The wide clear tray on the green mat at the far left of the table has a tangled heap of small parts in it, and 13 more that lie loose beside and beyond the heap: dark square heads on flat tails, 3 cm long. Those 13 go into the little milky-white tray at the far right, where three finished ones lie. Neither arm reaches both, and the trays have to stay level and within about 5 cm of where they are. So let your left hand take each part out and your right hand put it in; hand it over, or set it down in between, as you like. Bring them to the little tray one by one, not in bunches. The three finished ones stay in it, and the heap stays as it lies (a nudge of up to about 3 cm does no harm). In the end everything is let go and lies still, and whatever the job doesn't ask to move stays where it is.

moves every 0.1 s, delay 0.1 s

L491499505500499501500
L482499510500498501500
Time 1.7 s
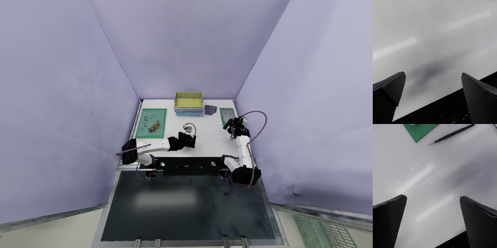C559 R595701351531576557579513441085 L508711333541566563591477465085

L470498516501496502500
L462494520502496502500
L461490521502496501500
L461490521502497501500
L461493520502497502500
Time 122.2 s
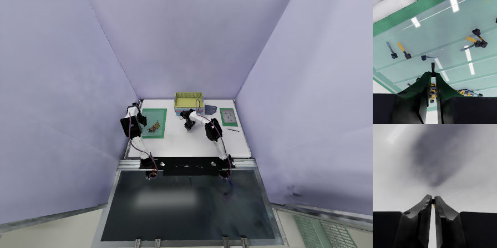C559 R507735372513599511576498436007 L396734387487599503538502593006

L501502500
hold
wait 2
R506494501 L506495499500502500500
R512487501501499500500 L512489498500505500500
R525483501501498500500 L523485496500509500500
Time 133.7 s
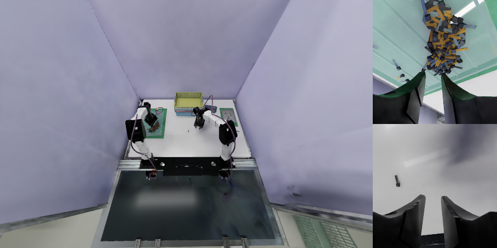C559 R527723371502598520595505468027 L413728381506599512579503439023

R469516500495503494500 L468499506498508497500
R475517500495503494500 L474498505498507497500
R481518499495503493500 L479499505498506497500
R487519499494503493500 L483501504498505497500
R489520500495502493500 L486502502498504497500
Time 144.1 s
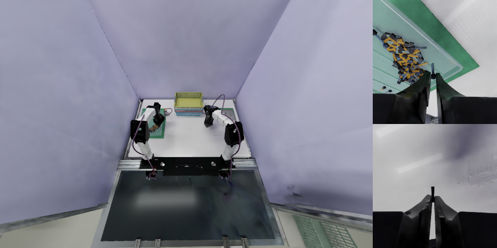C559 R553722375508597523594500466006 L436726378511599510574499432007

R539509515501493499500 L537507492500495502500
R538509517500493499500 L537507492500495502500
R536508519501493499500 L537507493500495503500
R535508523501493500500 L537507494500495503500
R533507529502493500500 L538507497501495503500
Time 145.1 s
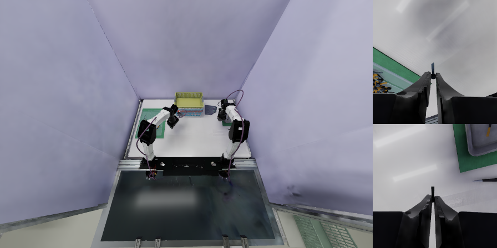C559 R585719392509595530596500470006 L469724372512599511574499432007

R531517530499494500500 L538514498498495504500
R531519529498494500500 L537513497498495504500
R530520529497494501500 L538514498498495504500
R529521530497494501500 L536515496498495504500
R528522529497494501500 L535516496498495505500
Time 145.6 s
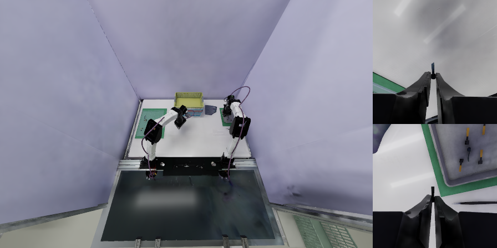C559 R599718404510593535596500473006 L486724371513599511574498432007

R526524527496495501500 L531517497498495505500
R524525525496495501500 L528517498499495505500
R520526522496495502500 L522518498499496505500
R516528518495495502500 L518518499499496505500
R512529513495496503500 L514519500499496505500
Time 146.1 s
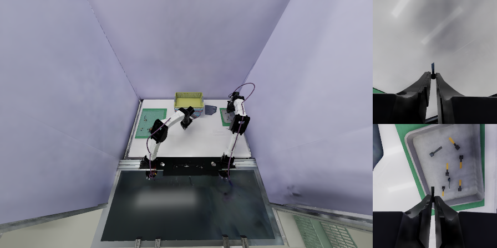C559 R611718416511592537597499475006 L499726370513599511574498433007

R510529512495496503500 L512519500499496505500
R507530508495496503500 L509520500499497505500
R505530507495497502500 L508520500499497505500
R503530505495497502500 L506520500499497505500
R503530505496497502500 L505521500500497505500
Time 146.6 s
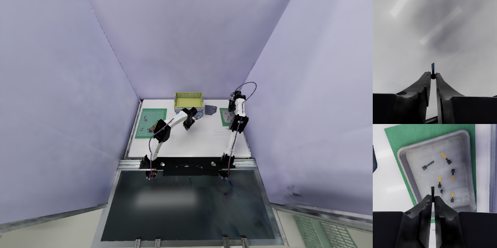C559 R615720421510592538597499477006 L504727369512599510575498434007

R503530505496497503500 L503521500500498504500
R503531504496498503500 L503522501500498504500
R502532505496498503500 L503524502500498504500
R500534503496498502500 L503526502500498504500
R499532502496498502500 L502524503500498504500
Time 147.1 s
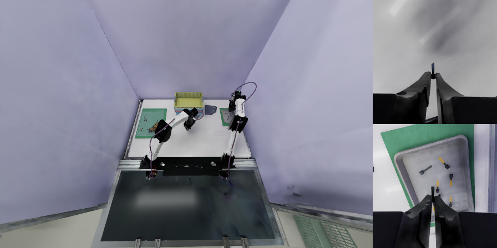C559 R617722422510592538597499477006 L505729369511599509575498434007

R498529502497498502500 L502521503501498503500
R498527502497498502500 L502519503501498503500
R498526503497498502500 L502518503501498503500
R498523504498498502500 L501518503501498503500
R498523504498498502500 L501518503501498503500
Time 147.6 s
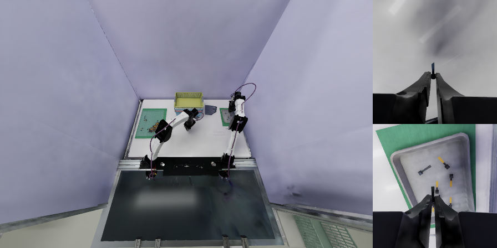C559 R617724422509593536597499477006 L506731369511599509576498435007

R499521504 L501516502501499503500
R499518502 L500512501
R499512501 L498506500
R499504500 L497502499
R500499500 L497501499
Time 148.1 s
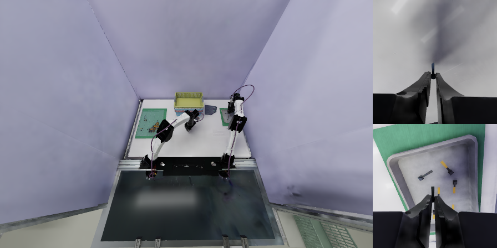C559 R617730423507594535598500479006 L506735370509599511576500435007

L498500499
R500497499
R500498499
R500498499
R500498499
R500498499
R500498499
R500498499
R500498499
R500498499
R499505498 L499503499
R499512496 L499508499
R499513497 L499511499
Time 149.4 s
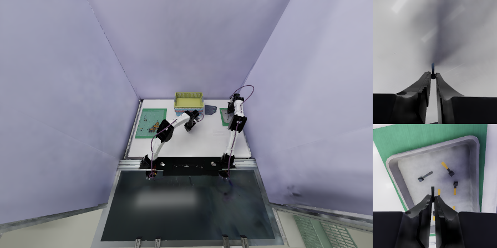C559 R616733422506594533598501479006 L506736369508599510576501435007

R501501504504500499500 L501511501
R503488511508500498500 L503509503
R503490510507500498500 L503509504
R502491508506500498500 L503508503
R502492508505500498500 L502508502
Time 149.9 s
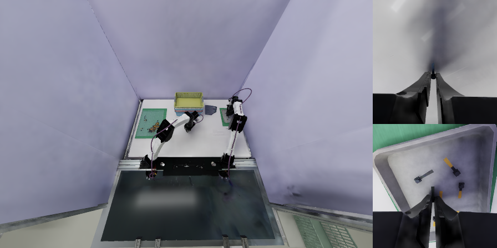C559 R616738420506595530598501479006 L505738369507599510576501435007

R502492508505500498511 L502507502500500499514
R502492507505500499511 L502506502500500499512
R502493506504500499509 L502505502500500499510
R502493505503500499500 L502505502
R502492505503500498500 L501505501
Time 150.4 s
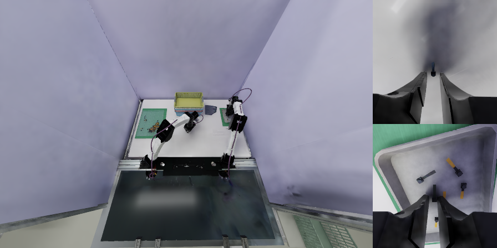C559 R616738421506595532598501479015 L505739369508599510576501435019

R502493504503500499500 L501505501
R502483504503501499500 L500495500
R501474503 L500484500
R497460498 L491473500500498500500
R494450495501502499500 L483463500
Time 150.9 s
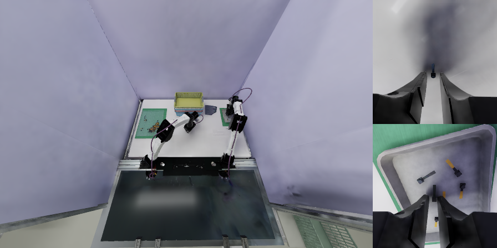C559 R616736422506594534598501479015 L505739369508599510576501435019

R482461481498504500500 L471463500501496499500
R472470471496505501500 L461462501502495498500
R462481464495506501505 L454465500503495498500
R460485470498506500505 L454471501503496497500
R462491476500507500505 L457478503504497497500
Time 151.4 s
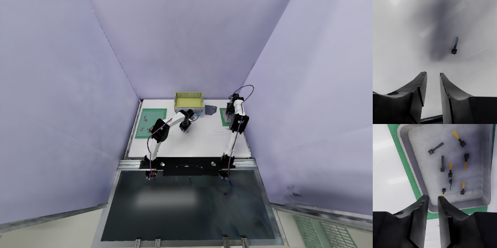C559 R609725414506595531597501477018 L493733368505599509581501441019

R464496478500508500500 L458482505504497497500
R466499478500509499500 L460483508505498496500
R466499478500509499500 L460483510505498496500
R464498478500509499500 L461484511506498496500
R464496479500509499500 L461484511506498496500
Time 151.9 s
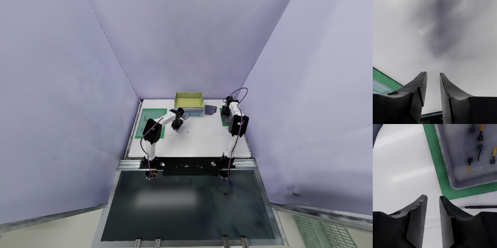C559 R595724403508596528596501471021 L475731369505599510585501447019

R464497479500509500506 L461486511505498496500
R464499478499509500506 L460486511505498496500
R464501477498509500506 L460487513505498497500
R464501476498509499500 L460487513505499497500
R463502476498509499500 L461487515505499497500
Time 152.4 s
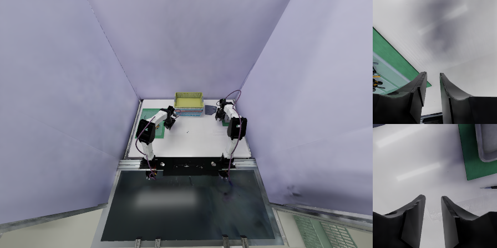C559 R580724394509596526594501466027 L457730373505599512589501454019

R463502476498510499500 L462487516505499497500
R463501478498510499500 L461487517505499497500
R463502478498510499500 L462487517505499498500
R463503478497510499500 L463487520505499498500
R463504476496510499500 L464487523505499498500
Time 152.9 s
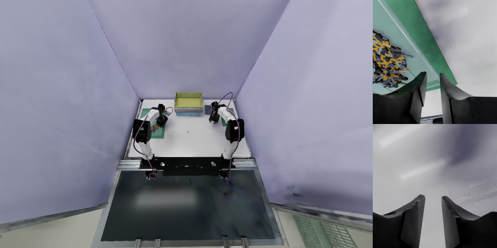C559 R564724386509596525592501460028 L440730378505599513592500460019

R463504477496511499500 L464487527505499498500
R464504475495511499500 L464490528504499498500
R464504475495511498500 L463493525503499498500
R464504476494510498500 L464493523502499498500
R464505478494510497500 L464492523502499498500
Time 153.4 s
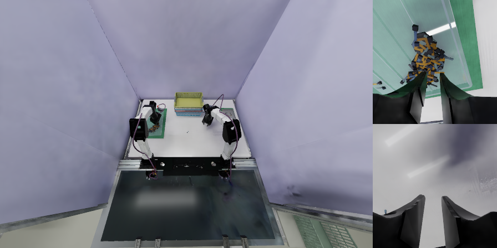C559 R548725381508597523589503454028 L425729387505598518594501466019

R463505481494510497500 L465491524502498498500
R462506485495511497500 L465492524501498498500
R462509487494511497500 L465493523501498498500
R462512486493511496500 L466493523500498498500
R463512487493510496500 L466493522500498498500
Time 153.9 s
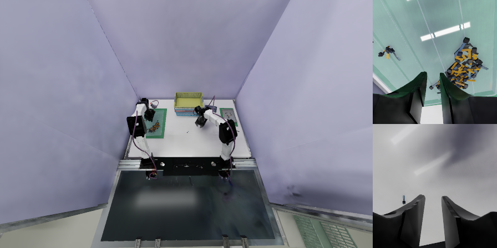C559 R531724376507597521585505448028 L410729397504598521596502472019

R465512489493510496500 L469492521500498498500
R468511489493509495500 L471493519500499498500
R473512490493509495500 L476493515500499498500
R477513490493508495500 L480494513
R483514490493507495500 L485495509499500498500
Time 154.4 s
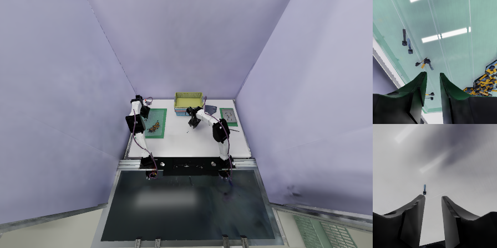C559 R515725375507598519581506442028 L396729407503597523597502477019

R487514490493506495500 L487496508499500498500
R490515491494505495500 L490497505
R491515490494504495500 L492497504500500498500
R493516490494503495500 L493497502
R494517491494503495500 L494496502500500498500
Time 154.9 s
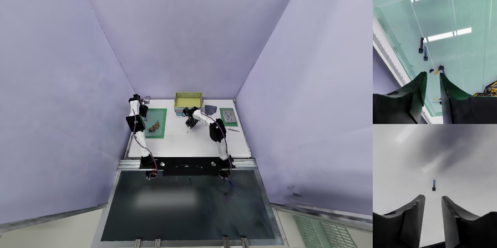C559 R509726374507598518578505438028 L391731411503597522598502478019

R496518491494502495500 L495496504
R496518491494502495500 L495498504
R497519491494502495500 L498501501
R498519492495502495500 L498501500
R499517493495501495500
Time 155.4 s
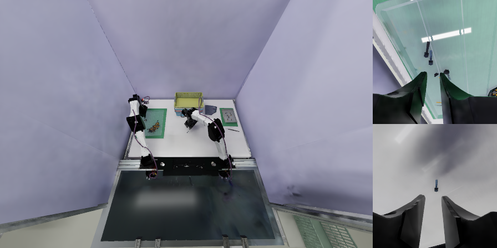C559 R507729374508598516577504436028 L389732412503598522598502479019

R499515493496501496500 L499498500
R500514493496501496500 L500498500
R500513493495501496500 L500498500
R501514493495501495500 L500498501
R501513492495501495500 L500498501
R501512493496500496500 L500498500
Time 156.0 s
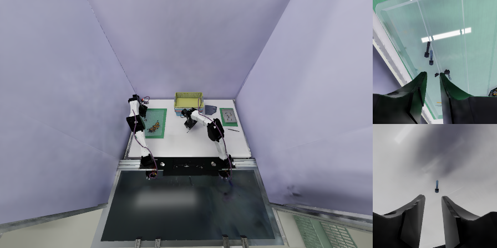C559 R507731374509598515577503436028 L389733412504598522598501479019

R502506494497500497500 L500497500
R502500497 L500495501
R502498500 L501495501
R502498500 L501496501
R502500501
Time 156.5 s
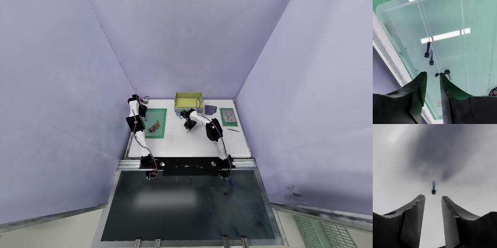C559 R507733372512599512577499436028 L389732412505597523598500478019

R502501501
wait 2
R499504498 L499503500
R497508496 L498507501
R495511493 L498510502
R493514491 L497513503
R494514492 L497513503
R495513495 L497515504
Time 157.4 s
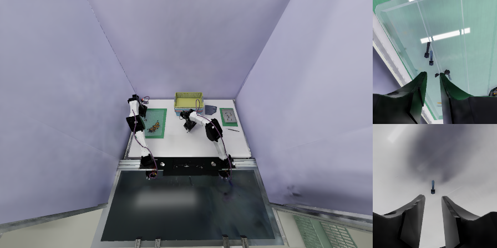C559 R506734370512599512577498436028 L389733412505597522598500478019

R498514498 L497514504
R500514499 L497512504
R500515498 L498514502
R499514499 L498514502
R500514499 L498515502
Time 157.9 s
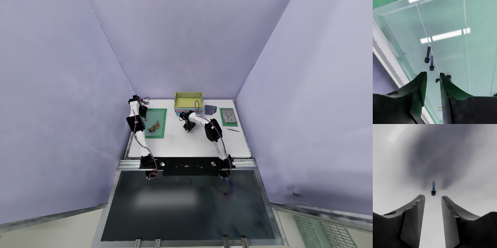C559 R505736370512599512577499436028 L389736413505597522598500478019

R500515499 L498513502
R500513498 L498512502
R500511498 L498510501
R500509498 L498506502
R500508498 L498506501
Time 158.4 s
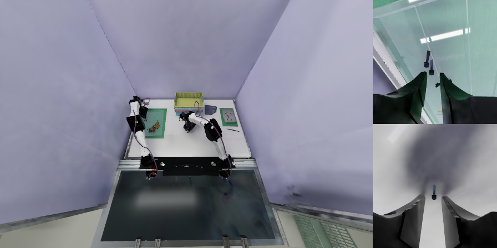C559 R505739370512599512577499436028 L389738413505597522598500478019

R501507498 L498506501
R501506498 L498506501
R500504499 L498504501
L498504501
L498504501
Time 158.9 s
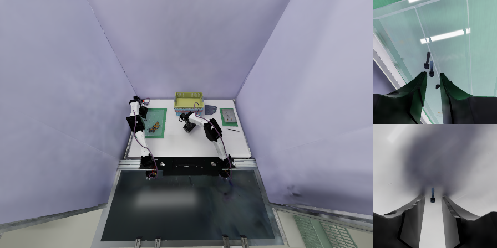C559 R505740370512599512577498436028 L389739413505597522598500478019

L498504501
L498503501
L498503501
L498503501
L498503501
L498503501
L498504501
R500500499500500500476 L498503501501499500487
R500500499500500500476 L498503501500499500487
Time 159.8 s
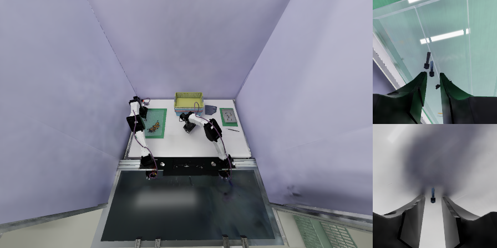C559 R505740370512599512577499436024 L389739413506597522598499478017

R501500499500500499485 L497503501500499501492
L496503501
L496503501
L496503501
R501494500 L497497501500499501505
R500488500 L497491501
R500483500 L497486501
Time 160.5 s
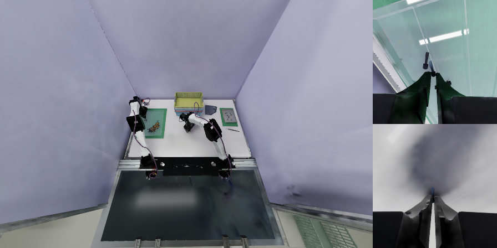C559 R505740369512599512577499436006 L389739413507597523598499478007

R500478500 L499481500
R499479502 L501482498
R499481504 L504483495
R499485503 L506486493
R499486504 L506488493
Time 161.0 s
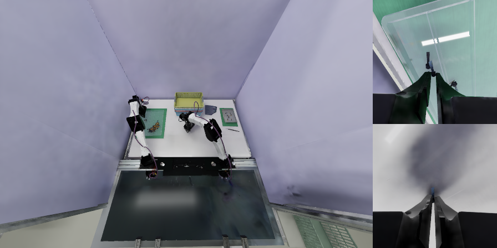C559 R505739368514598511577496436006 L387737415504597524598501479007

R498486504 L506488494
R498486505 L506488494
R498487505 L505488495
R499490503 L504490497
R500492502 L503492498
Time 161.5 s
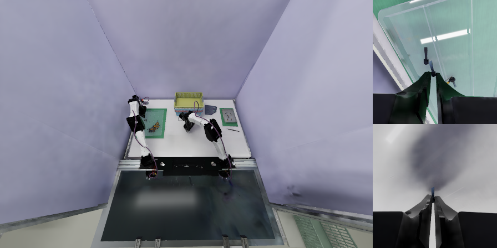C559 R505737369513598511577497436006 L387736413505597522598500479007

R501495501 L502493500
R501495502 L501494502
R500495502 L500494502
R500495502 L500494503
R500495502 L500494503
R500496502 L500494503
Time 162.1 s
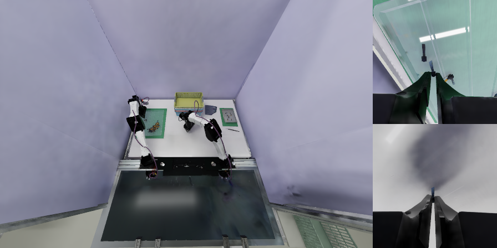C559 R505736369513598511577497436006 L388736412505598521598499479007

R499497501 L500494503
L500495502
L500495502
L500495502
L500497502
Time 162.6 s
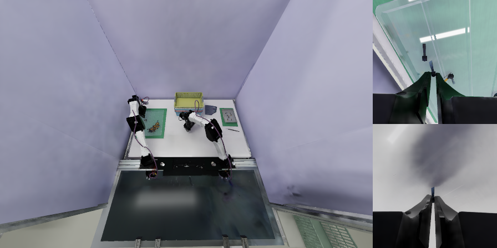C559 R505735369513598512576498436006 L387735413505598521598499479007

hold
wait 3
R505494500 L506495496
R511487500500498500500 L512488492
R524483500500496500500 L523486484
R536482499500494500500 L533487480500501501500
